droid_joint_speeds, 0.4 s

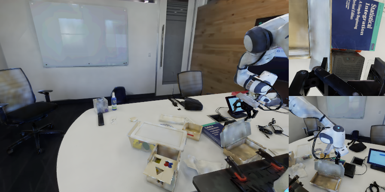R joints 4 40 -40 -117 66 139 -5, 506 -317 191, 23 14 -96, 95 17 26, 88. Camera -148 615 679, 89 -28 -36, -30 -96 2

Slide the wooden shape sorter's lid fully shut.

[0.20, -0.39, -0.20, -0.32, -0.29, 0.05, 0.09, 0.00]
